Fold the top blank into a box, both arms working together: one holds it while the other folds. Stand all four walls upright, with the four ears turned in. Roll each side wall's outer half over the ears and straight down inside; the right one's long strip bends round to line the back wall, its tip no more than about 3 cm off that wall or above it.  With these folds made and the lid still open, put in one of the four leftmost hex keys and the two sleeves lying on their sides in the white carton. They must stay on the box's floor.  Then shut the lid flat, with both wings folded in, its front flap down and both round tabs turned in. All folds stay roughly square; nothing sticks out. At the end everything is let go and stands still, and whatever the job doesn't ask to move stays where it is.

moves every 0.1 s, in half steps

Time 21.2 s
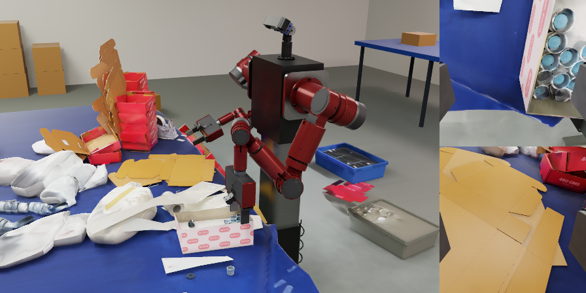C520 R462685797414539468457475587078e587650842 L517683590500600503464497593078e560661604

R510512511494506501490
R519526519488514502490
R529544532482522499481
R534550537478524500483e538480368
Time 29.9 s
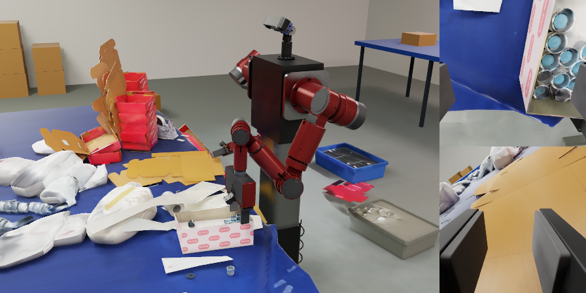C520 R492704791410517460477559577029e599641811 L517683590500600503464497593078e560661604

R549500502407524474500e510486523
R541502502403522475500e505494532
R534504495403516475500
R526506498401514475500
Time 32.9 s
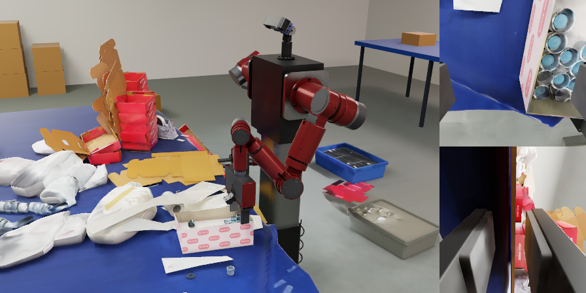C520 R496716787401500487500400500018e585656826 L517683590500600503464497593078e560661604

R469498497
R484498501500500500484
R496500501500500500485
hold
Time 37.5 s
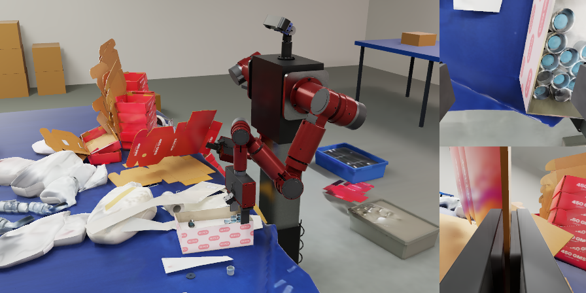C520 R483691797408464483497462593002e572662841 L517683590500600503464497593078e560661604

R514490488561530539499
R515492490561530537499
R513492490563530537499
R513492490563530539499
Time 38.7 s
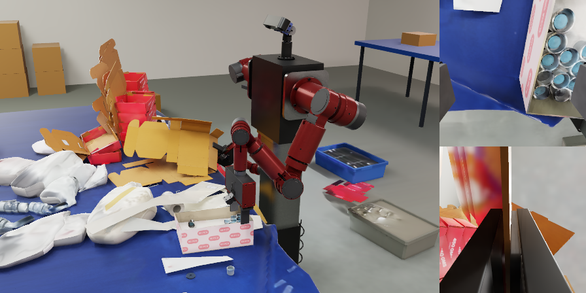C520 R490694794423444470564434460002e565669830 L517683590500600503464497593078e560661604

R504528497533508503499
R506502489547508503499
R507476479561510502499
R515472477563510504499
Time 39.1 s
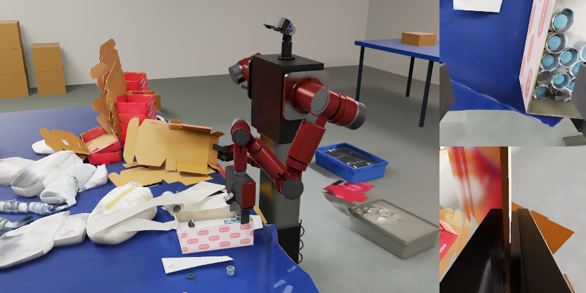C520 R490693790422457455561458433002e573663837 L517683590500600503464497593078e560661604

R514478471563510504499
R510486464561510502499
R510490460563512502499
R508492464551510502499
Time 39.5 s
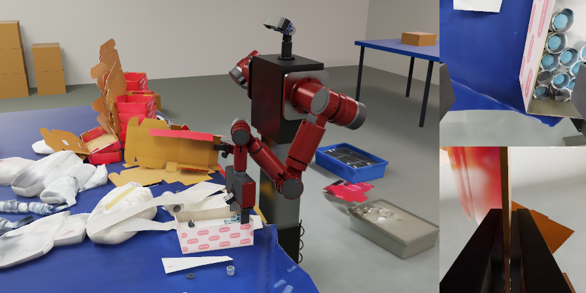C520 R492691781419480445556496417002e586652839 L517683590500600503464497593078e560661604

R505496469541508502499
R504498485520504501499
R502496500
hold
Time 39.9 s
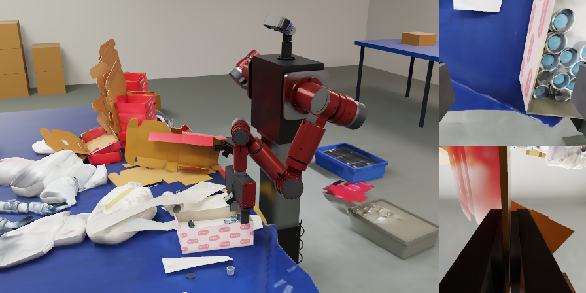C520 R493690779417486445554507416002e591648837 L517683590500600503464497593078e560661604

hold
hold
R497470507486492498499
R494442515469484497499
R493434479462474492499 L496478501500500500489
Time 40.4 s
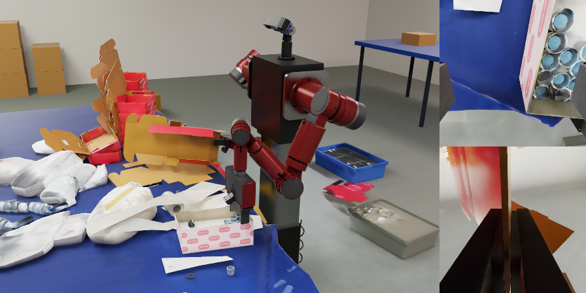C520 R492682779422479441561492421002e588648842 L517682590500600503464497593074e559660604

R491432441460466488499 L490454502500500500489
R489432419460464488499 L482432503500500502477
R487436405459464486499 L480418503500500502480
R488448397463466484499 L465424522505498505475
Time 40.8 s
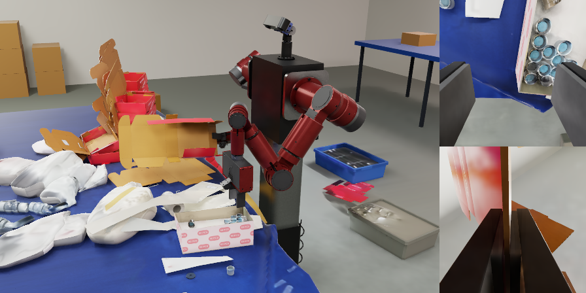C520 R490669760436468430576463447002e579655846 L513668592500600504463496593044e549651604

R489460392469470481499 L452434540511498508479
R488466388471472480499 L439444562518498511475
R486468389471474480499 L427452578523496515479
R489472405475478484499 L436462569520498513481
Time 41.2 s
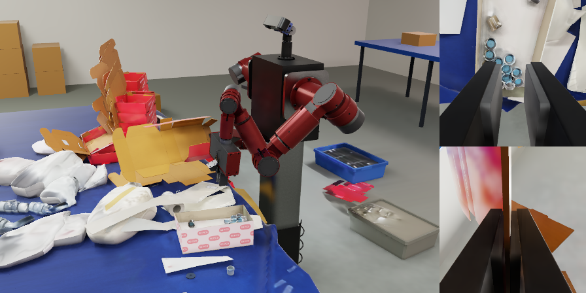C520 R487663737445461426577441474002e569665838 L500657605491598517462481590007e540642612

R492478422480484487499 L450470555516498510486
R496488460491492493499 L474484530509500505500
R498494490 L495496509
hold
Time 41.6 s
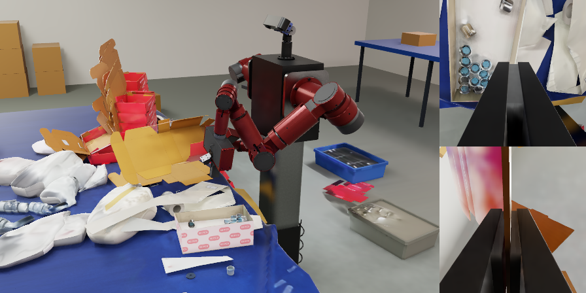C520 R487661729448459425575436482002e565668833 L495654610488597523462475589000e537640615

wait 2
L496500501e500500498
L488502500501498504500e503504493
L476506500500498510500e508508489
L466508501500500514500e511514482
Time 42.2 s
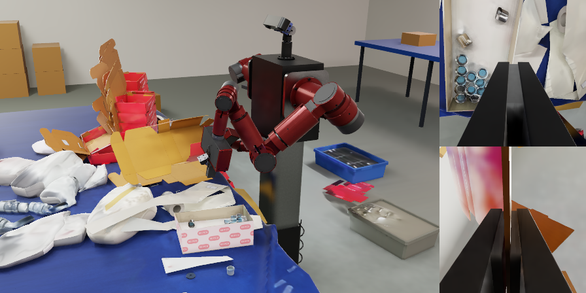C520 R487661729448459425575436482002e565668833 L491655611483596523463472589000e538641613

L458510505503498516500e516516475
L453512508505498519500e520518471
L451512512507500521500e523522468
L453510520509500521500e527522465
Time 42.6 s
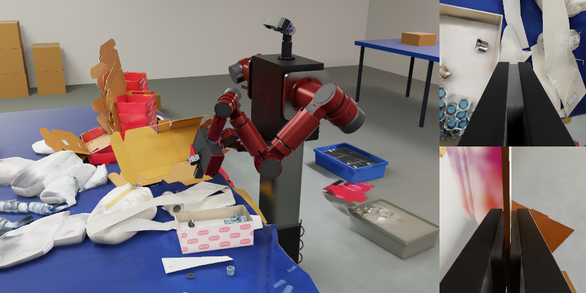C520 R487661729448459425575436482002e565668833 L480657614467590528468461587000e543645607

L452508530514500522500e531522463
L457510537516502522500e534522460
L466510544519502519500e536522460
L474508551523502515500e536520460
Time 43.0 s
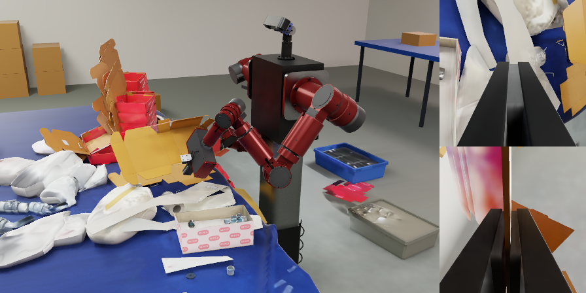C520 R487661729448459425575436482002e565668833 L470657624453578541478444580000e550650599

L481506556525504514500e538516459
L489506558528504512500e540516461
L499508559530502507500e541514463
L507506558531500503500e541512465
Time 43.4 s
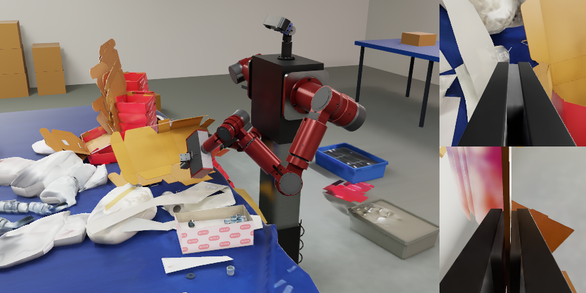C520 R487661729448459425575436482002e565668833 L467657638448562559485426565000e558653591

L512506553530500499500e539510467
L515502546530500499500e536506470
L516502540528498498500e534506474
L518502536526498496500e531504477
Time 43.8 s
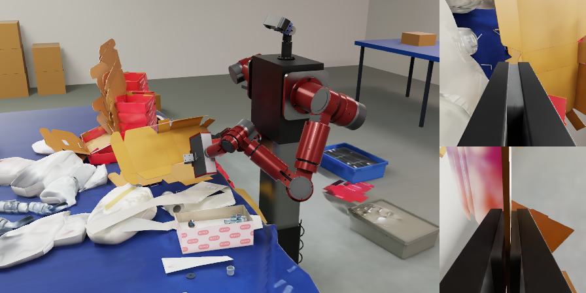C520 R487661729448459425575436482002e565668833 L470656649447547571484413546000e565654585

L517502528521498495500e525502480
L513502520517498495500e520500485
L510502515514500496500e515500490
L505502507508500497500e509500494
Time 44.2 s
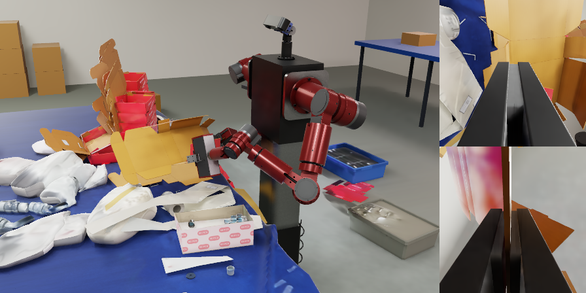C520 R487661729448459425575436482002e565668833 L472656653448539576481408535000e569654582

Le506500497
hold
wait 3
L474496516502500502500
L450488532505498505500
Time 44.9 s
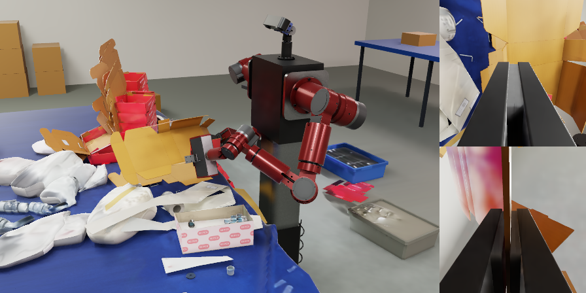C520 R487661729448459425575436482002e565668833 L469656655447537576482407533000e566654584

L427478552507500507500
L411476565509502507500
L407472565511500508500
L409470567511500508500
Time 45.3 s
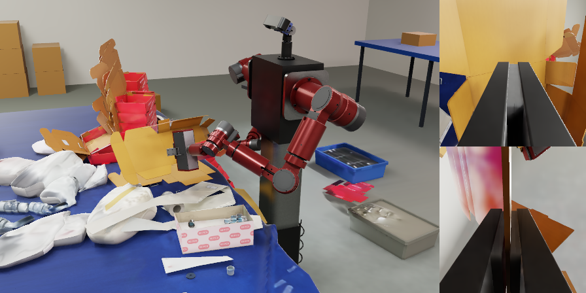C520 R487661729448459425575436482002e565668833 L450652668445529579487404526000e552650596

L415468566509500507500
L419462566507500507500
L427454564507502507500
L433448563507502505500
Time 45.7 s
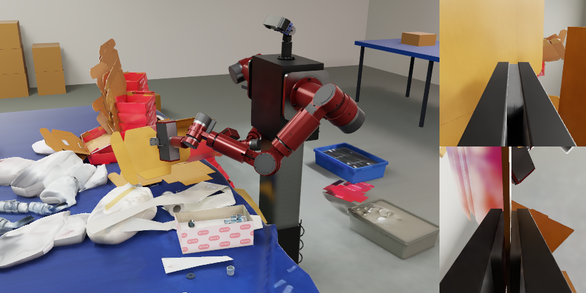C520 R487661729448459425575436482002e565668833 L433644681444522580491403521000e538641609

L456428554
L479406544
L492404536
L498404537
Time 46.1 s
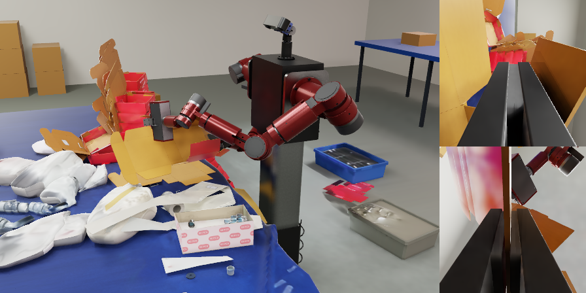C520 R487661729448459425575436482002e565668833 L428626690444521580491402519000e531629615

L524420547496500499500
L549432555491500495500
L569468552487502494500
L581492548485502494500
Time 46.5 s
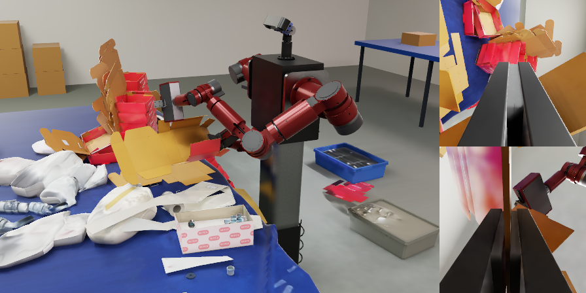C520 R487661729448459425575436482002e565668833 L440615701445530578486405526000e529626615

L570512535487500492500
L559522525487500492500
L532514511493500497500
L507502503
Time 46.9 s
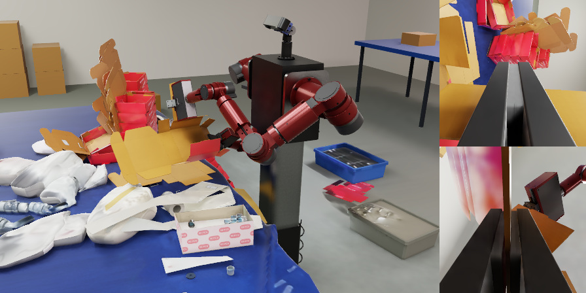C520 R487661729448459425575436482002e565668833 L449618705447537576482407533000e530628614

hold
hold
hold
L481508507
L462516514
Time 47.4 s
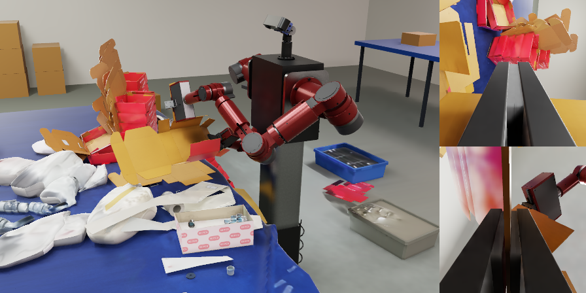C520 R487661729448459425575436482002e565668833 L446619706447537576483407533000e530628616

L457528525
L457540533
L471548531
L484550527e506522538
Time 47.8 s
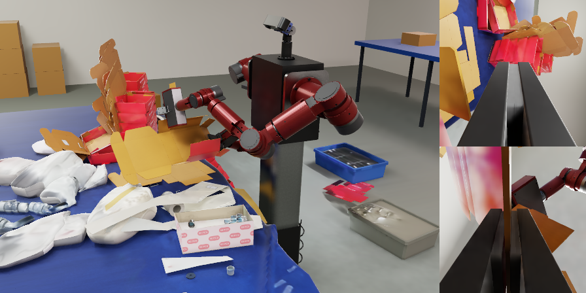C520 R487661729448459425575436482002e565668833 L439628712446537576483407533000e529628622

L502546502e512536514
L517538481
L514534473
L512530476
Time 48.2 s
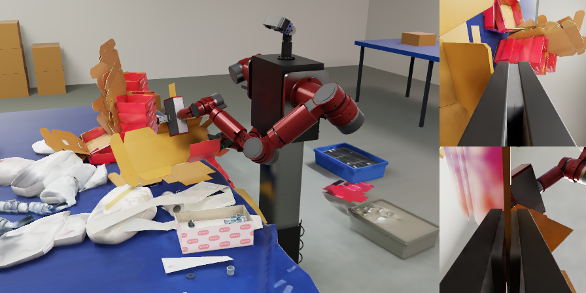C520 R487661729448459425575436482002e565668833 L441636709447537576483407533000e532634622

L506518487
L501504496
L502480486
L503460471
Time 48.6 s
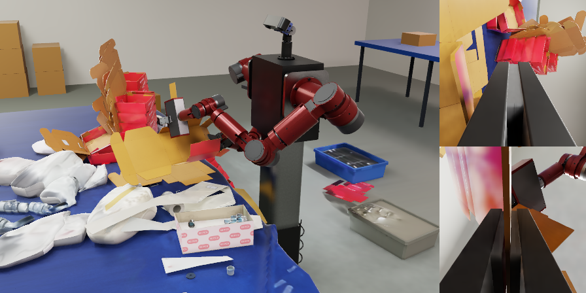C520 R487661729448459425575436482002e565668833 L442634706447537576482407533000e532635618

L519472440493504493514
L535492413488508486509e503480443
R500500500498500500499 L539506405485508484508e508482438
R500500500496500503499 L544516406483510484507
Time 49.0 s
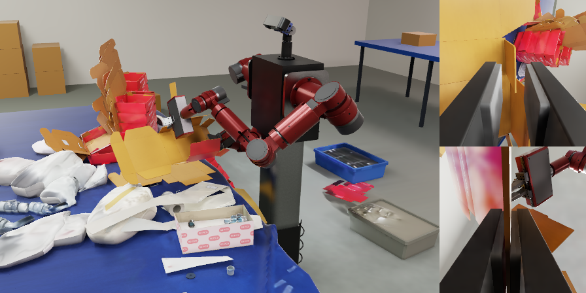C520 R487661729448458426576437483002e564668833 L451634689457550575474413543015e533631608

R498502502495500507499 L534546422477510485515
R496504503493500509499 L523570442473510486513
R496506503492500511499 L520574450473512486516
R498506502490502512499 L516574449473510486513
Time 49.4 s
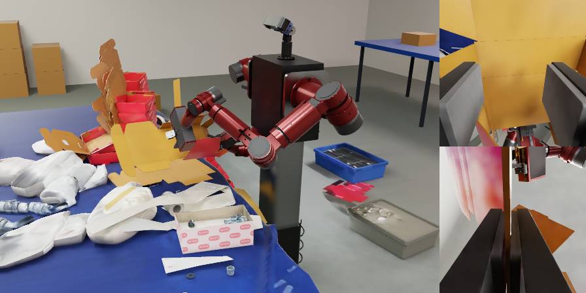C520 R486661730451451428580441486002e560670831 L456649676470568567470427561041e533627602

R496506501492502511499 L505568469476508490509
R496504501494500511499 L496562490481506495506
R498504500495500507499 L489544518490504500492
R498502500495500505499 L482530539496502503490
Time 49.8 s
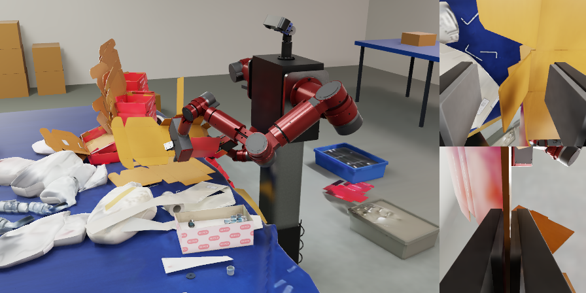C520 R486662730454445431583446488002e556672829 L455660675474576559470435570041e531625605

L487510534498500502478
L494494523498500500480
L494492515500500500483
L496492511500500500487e497502517
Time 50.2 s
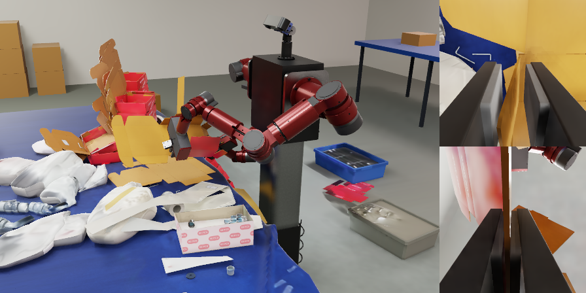C520 R486662730454444431583446488002e555673828 L453660680474577559471436571012e530624609

L499496504500500500486e500506512
L501498504502502500490
hold
hold
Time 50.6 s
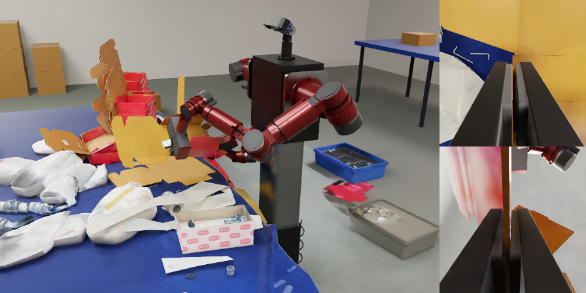C520 R486662730454443431583446489002e555673828 L453660680474576559470435570002e530625610

hold
L504498499497494507499
L506496499494490513499
L512500498493486517499
L514498498491482520499
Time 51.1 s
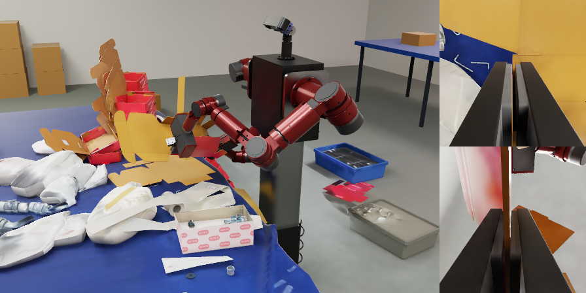C520 R485662730454443432584446488002e555673828 L454659680460575552470435570002e533631607

L518498501491482520499e528562508
L516498501491482522499e528570526
L517502505493484519499
L517502505493484519499
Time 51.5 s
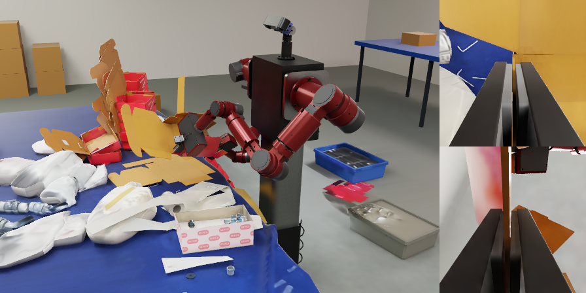C520 R486662730454443431584446489002e555673828 L457657680441570540471435571002e538642610

L517500505491482522499e531562544
L517502505491482520499e535566557
L516502510496486515499
L513502508496488513499
